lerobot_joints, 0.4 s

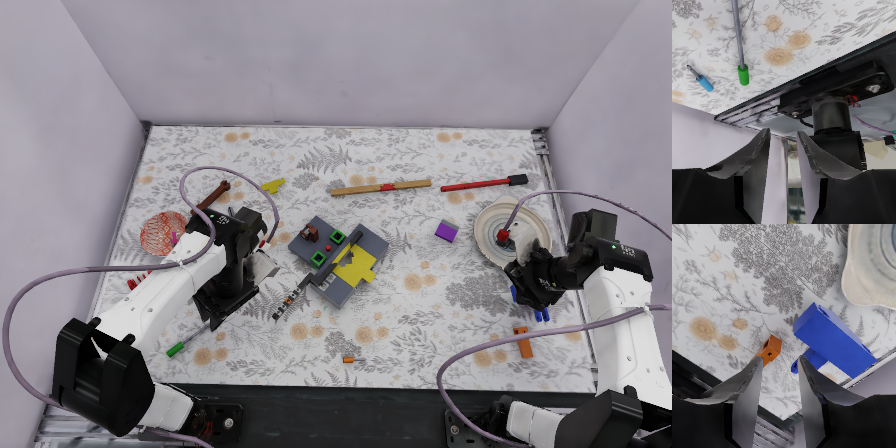R joints -17 80 64 -64 -18 -60, 248 -355 137, 26 25 -93, 70 -71 0, 28. L joints -23 92 71 -85 -5 18, 179 257 136, -21 18 -96, -65 -76 0, 23. Camera -5 10 909, 46 2 -89, 2 -100 0
{"right_j1.pos": -17.3, "right_j2.pos": 80.1, "right_j3.pos": 64.4, "right_j4.pos": -64.3, "right_j5.pos": -18.4, "right_j6.pos": -60.3, "right_grip.pos": 31, "left_j1.pos": -22.8, "left_j2.pos": 92.4, "left_j3.pos": 71.5, "left_j4.pos": -84.8, "left_j5.pos": -4.8, "left_j6.pos": 17.9, "left_grip.pos": 24}

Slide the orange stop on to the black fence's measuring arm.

{"right_j1.pos": -20.8, "right_j2.pos": 78.3, "right_j3.pos": 61.5, "right_j4.pos": -60.5, "right_j5.pos": -18.4, "right_j6.pos": -58.6, "right_grip.pos": 29, "left_j1.pos": -20.1, "left_j2.pos": 92.6, "left_j3.pos": 72.0, "left_j4.pos": -86.1, "left_j5.pos": -2.1, "left_j6.pos": 14.7, "left_grip.pos": 24}
